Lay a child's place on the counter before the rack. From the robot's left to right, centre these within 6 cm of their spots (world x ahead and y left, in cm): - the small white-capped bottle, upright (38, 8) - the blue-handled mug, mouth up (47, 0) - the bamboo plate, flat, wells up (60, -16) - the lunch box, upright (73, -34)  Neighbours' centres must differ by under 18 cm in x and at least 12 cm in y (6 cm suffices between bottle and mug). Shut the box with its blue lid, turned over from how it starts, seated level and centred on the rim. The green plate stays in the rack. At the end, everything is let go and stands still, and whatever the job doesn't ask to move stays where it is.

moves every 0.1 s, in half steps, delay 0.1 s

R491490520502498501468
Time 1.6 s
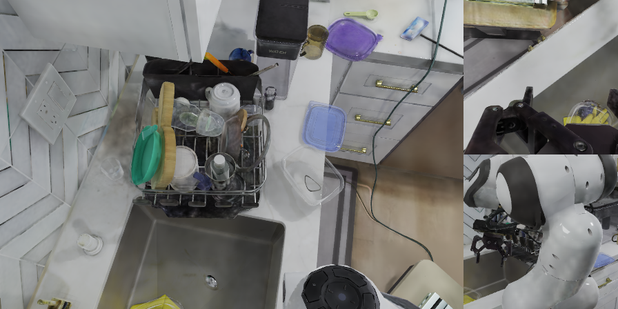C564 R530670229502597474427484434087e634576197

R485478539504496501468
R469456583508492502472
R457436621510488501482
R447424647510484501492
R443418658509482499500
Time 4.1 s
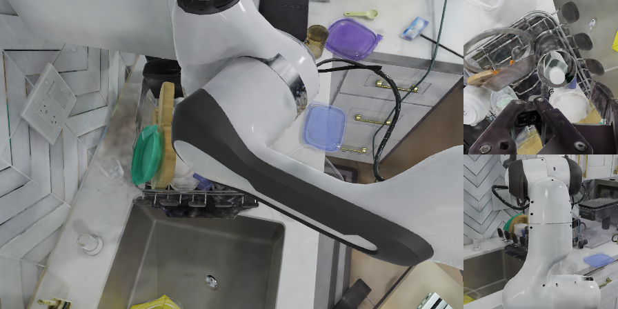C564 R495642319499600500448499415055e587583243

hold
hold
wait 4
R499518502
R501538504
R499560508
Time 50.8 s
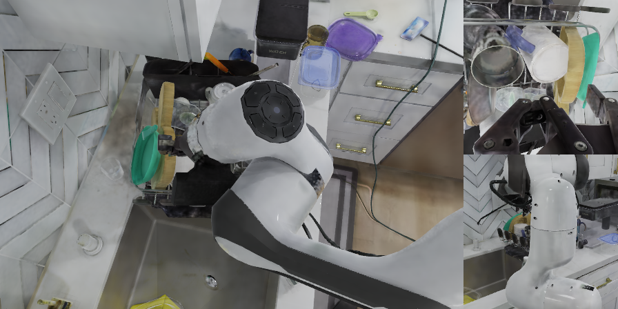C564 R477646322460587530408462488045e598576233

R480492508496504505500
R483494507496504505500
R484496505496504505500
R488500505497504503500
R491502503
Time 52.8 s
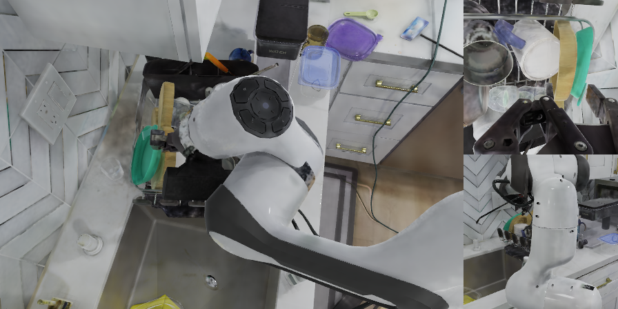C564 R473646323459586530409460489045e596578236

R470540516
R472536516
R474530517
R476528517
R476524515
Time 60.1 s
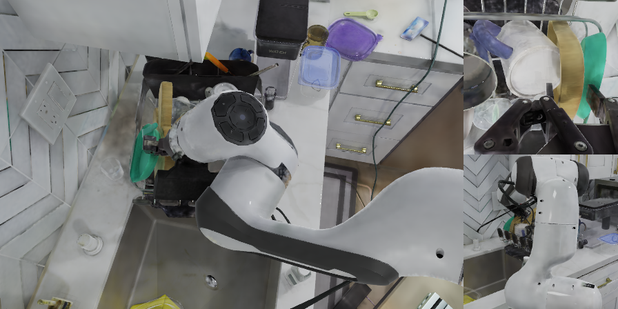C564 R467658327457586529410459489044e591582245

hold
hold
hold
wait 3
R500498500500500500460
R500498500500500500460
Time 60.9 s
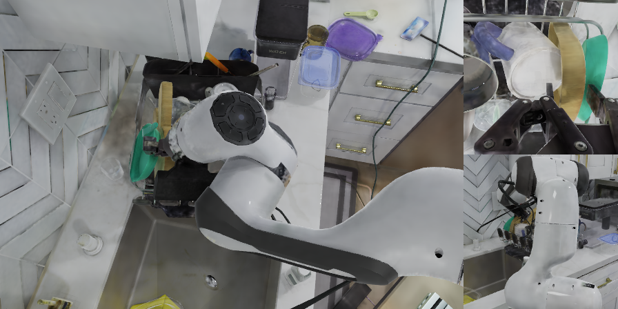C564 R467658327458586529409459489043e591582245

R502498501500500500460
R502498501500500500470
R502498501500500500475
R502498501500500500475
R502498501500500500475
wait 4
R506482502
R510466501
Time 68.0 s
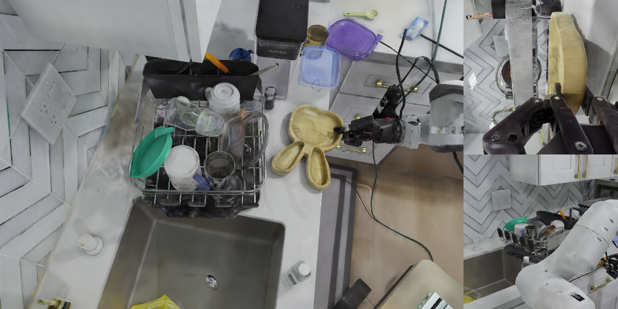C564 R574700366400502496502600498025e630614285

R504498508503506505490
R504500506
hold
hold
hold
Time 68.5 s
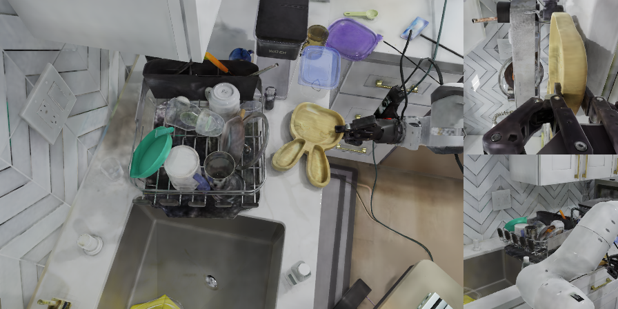C564 R575700367400500499500600499025e632615285

hold
hold
R499500497501500498520
R499500497501500498520
R499500497501500498520
R499500497499500497512
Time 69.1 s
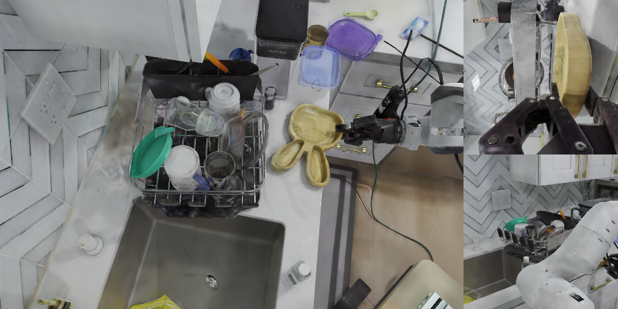C564 R575700367400499499499600500039e632615285

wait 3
R501502498
R501504496
R501504496
R501506496
R501504498
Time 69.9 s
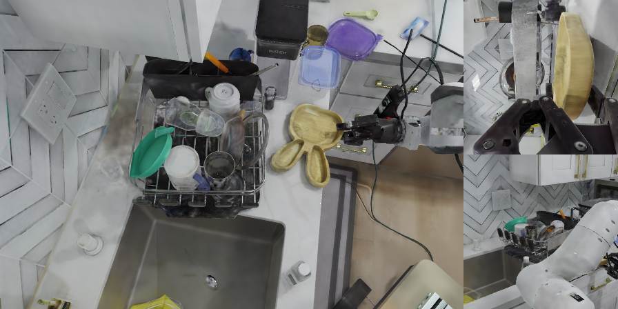C564 R575700367400499499499600500046e632614285

R521504498
R540502500
R561494494501498496500
R575486488504496495500
R552452462516494482500
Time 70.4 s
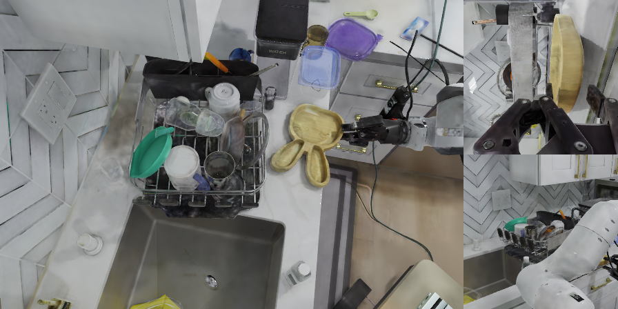C564 R580701367400502500502600500046e632612284

R523422440526492471500
R491396417534490458500
R470386404539492450500
R454384393542490446500
R450386387543490444500
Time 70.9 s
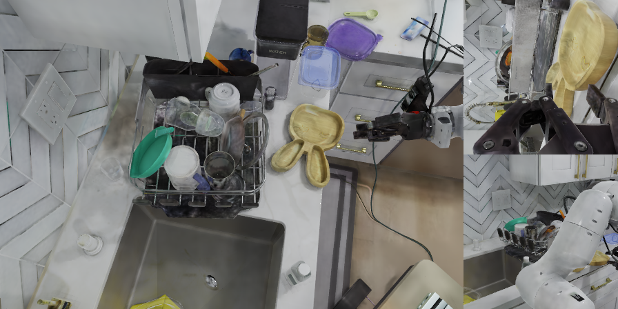C564 R584687359403523499522596516046e628596270

R438392384545486443540
R428394383547484444540
R406402388549476444538
R389408395547472446529
R372418407544468449519
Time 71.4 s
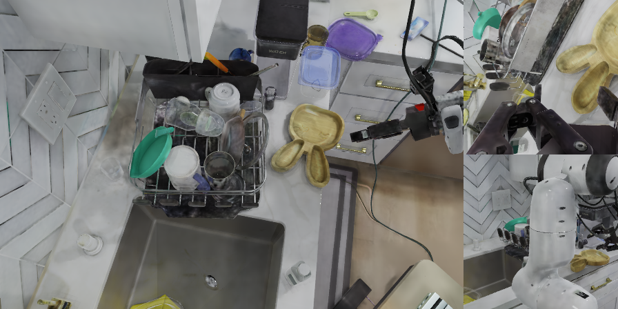C564 R570666341417555500549574545073e617575235

R364426419539466450509
R361432428537464451500
R360434438536464453500
R356436445535462455500
R353434455534462454500
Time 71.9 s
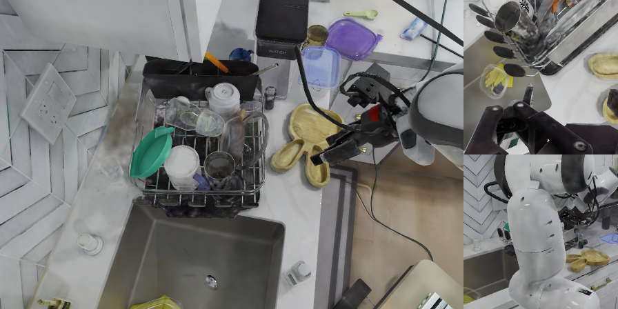C564 R544652324439579501554541574087e613572211

R342442470530462457500
R331450484528464459500
R322470504520464462500
R312490524515466467500
R308512548504468474500
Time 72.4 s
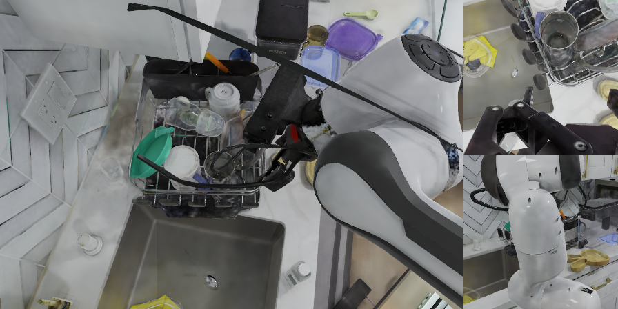C564 R516643313465593509541507591087e608573210

R309528565497472478500
R321538573491476482500
R331540574488478484500
R357546568487484488500
R376552559488488490500
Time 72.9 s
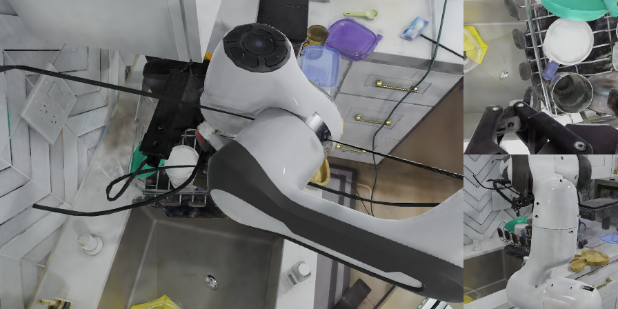C564 R487647319479597509523496597087e596578238

R411562549489494494500
R439570541490500497500
R464568535492502498500e451548543
R478560529494504498500e460534525
R482536524
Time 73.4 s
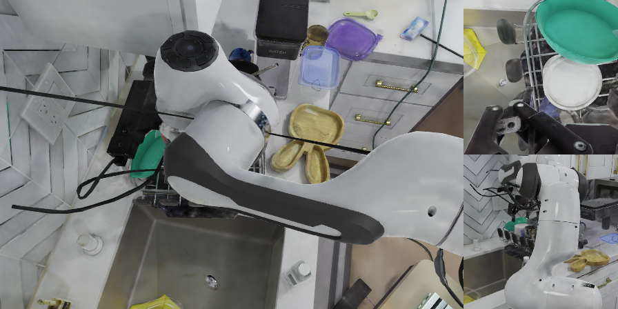C564 R474660323483598505518498598087e586589253

R482518515
R485506514495502503500
R487504515494502504500
R489506513495502503500
R490508512495500503500
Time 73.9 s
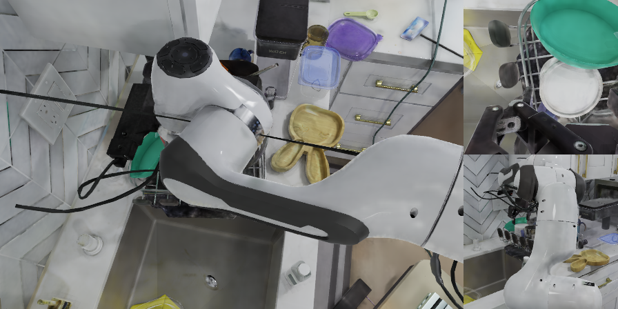C564 R473662324483598506519498598087e584590253

R491508508
R495506503
hold
hold
R503496497
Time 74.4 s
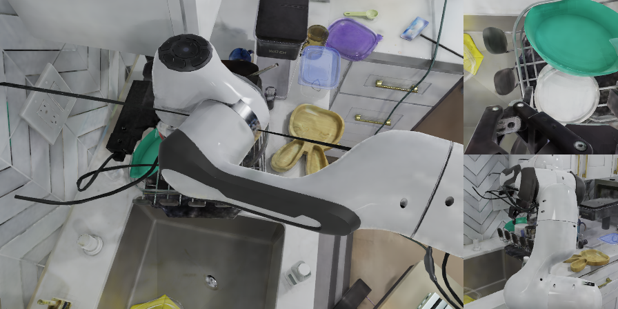C564 R471664326482598504519500598087e582592255

R506496496
R505498497
R505500497
R504500499
R504500499
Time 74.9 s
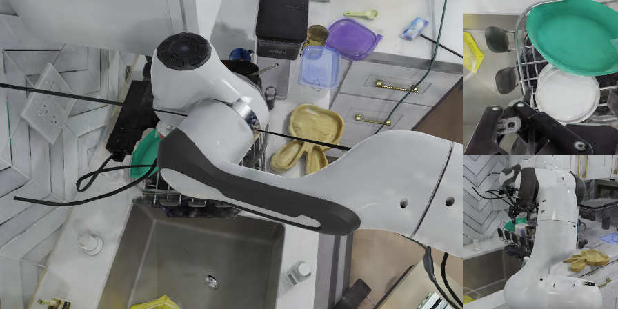C564 R471663326482598503518500598087e582592255

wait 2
R506504500
R509508499
R511512499
R513516498
R513520498
R511524499e501490484
R506526500e499490483
R504526499
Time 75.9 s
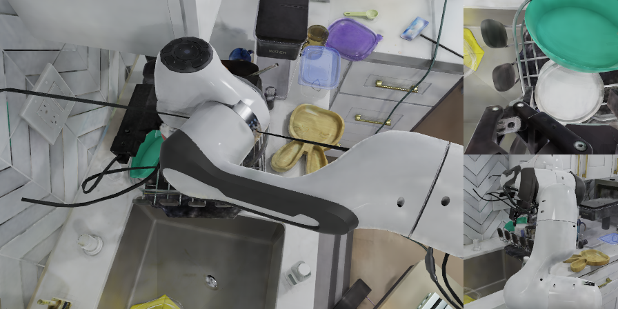C564 R473666326484599502518501598087e582592255

R501518496
R501516496
R501516498
R503516499
R501518498
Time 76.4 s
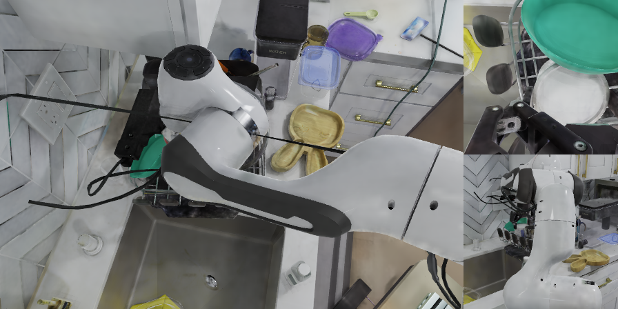C564 R473670326484599502518501598087e581592255

R501520498e495492482
R499516497e494492479
R499510496
R499504496
R501500496
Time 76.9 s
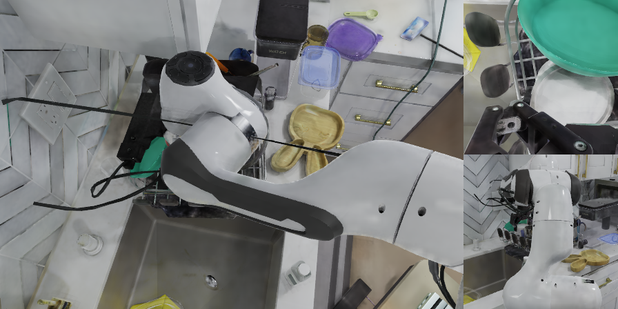C564 R473673326484599502518501598087e580592253

hold
hold
R502502494
R502502494
hold
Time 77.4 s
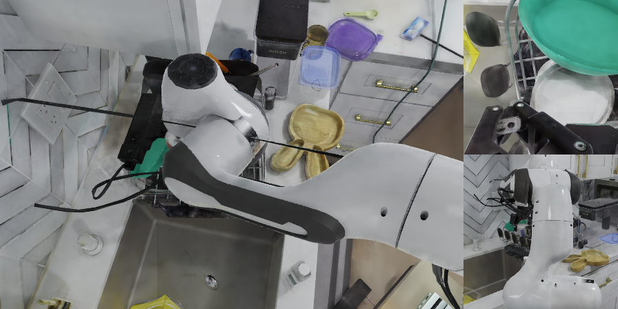C564 R473673326483598503518500598087e580591252

hold
hold
hold
hold
hold
R497500501500500500460
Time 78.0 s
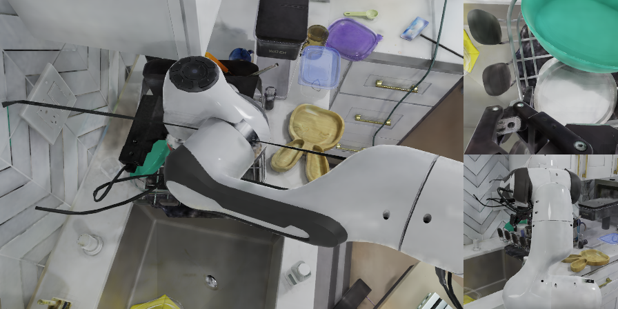C564 R474673325483598504518500598087e581591252

R497500501500500500460
R497500501500500500460
R497502501498500499460
R497502501498500499460
R497500501498500499460
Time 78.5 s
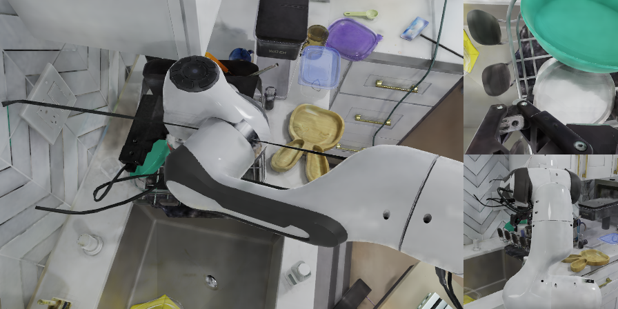C564 R474673326482598504518499598082e581591252

R497500501
R497500501
R497500501
hold
R500488500
R503476499
R506460500
R509448499
R509432499
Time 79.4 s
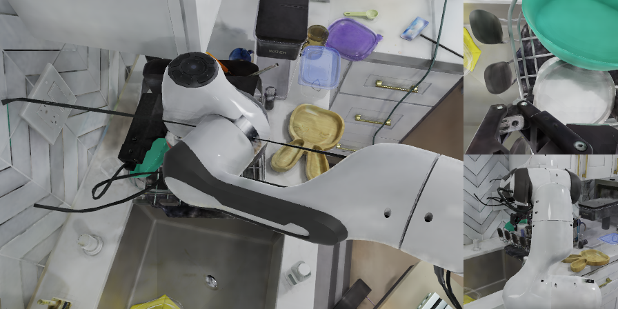C564 R474671325483599502519501598082e581591252

R511422499
R513398498
R513380498e509482473
R511366497e503484476
R509362499
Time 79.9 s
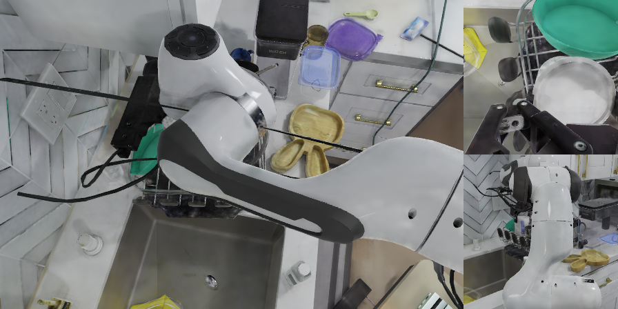C564 R475658325483599502519502598082e582589250

R521376492504484501490
R535392490504466501490
R562430482504438501490
R585458477502418501490
R602480470502404501490
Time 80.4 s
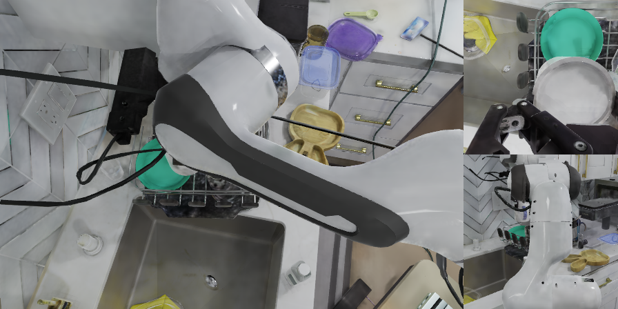C564 R479638323482598499497501600082e584587247

R613494463502396501490
R616498453502394501490
R618498447502392501490
R616500447504392499490
R616502447504392499490
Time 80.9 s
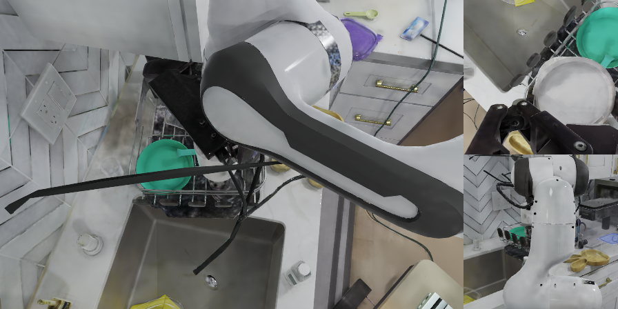C564 R497637318486598487434501575082e592582244

R613508450504392499490
R609516453502392501490
R606524458502392501490
R605532462504394499490
R603536466504394499490
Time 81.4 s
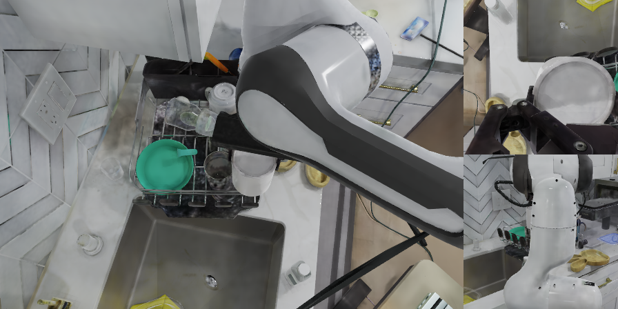C564 R513639310496598480401499513082e598578237

R607538467507392498490
R610538470509392497490
R612538473509392497490
R608540476511390497490
R605544479513390500490
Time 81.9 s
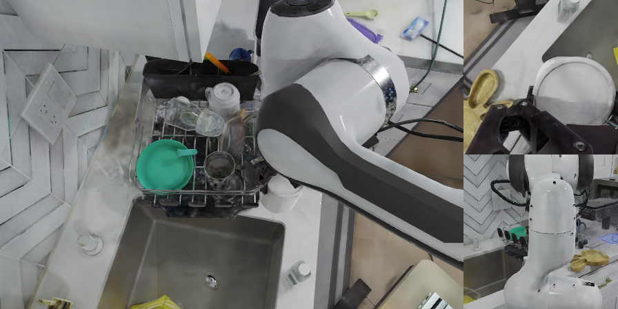C564 R528647304509597479417496445082e603575230

R596562482515394500490
R589578484515396500490
R573606488515402500490
R560628490513404500490
R548626494513420500490
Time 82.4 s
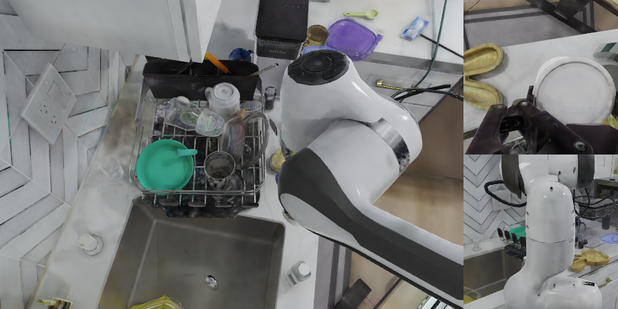C564 R540661301516598489469494405082e608573221

R539616498513432498490
R531584502513452500490
R523558505513468500490
R517540507513480500490
R513534511513488500490
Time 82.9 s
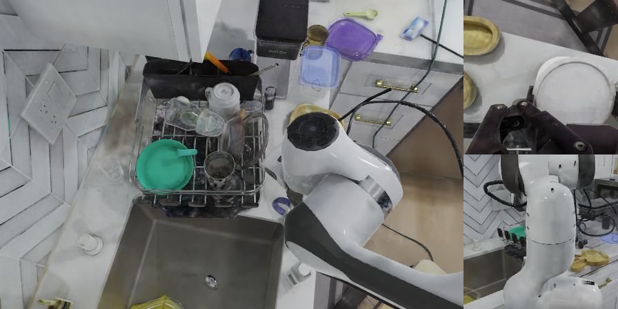C564 R545681299518598495503494400082e609573220

R511532512511492499490
R508534513511494499490
R508524513511494499490
R506514514511494499490
R506502513511494497490
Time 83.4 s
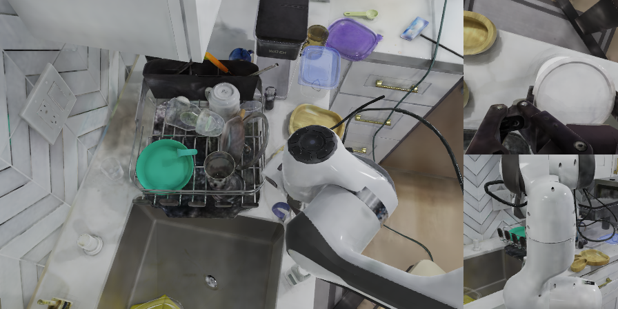C564 R545687299517598496505495400082e609573221

R506498513511496499490
R506498513511496499490
R506498513511496499490
R508498509509496499490
R505496504
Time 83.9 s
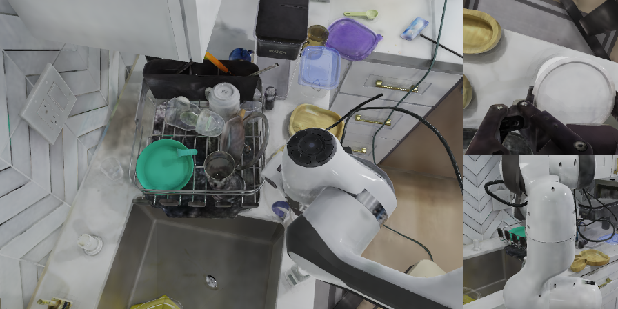C564 R545688300518598499507498400082e609573221

R506496500
R505496497
R503496499
R501496498
hold
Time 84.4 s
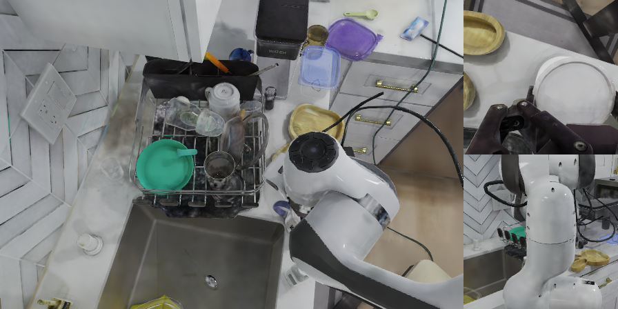C564 R546688300518598501508500400082e609573220

hold
hold
hold
hold
R500500500498500499514
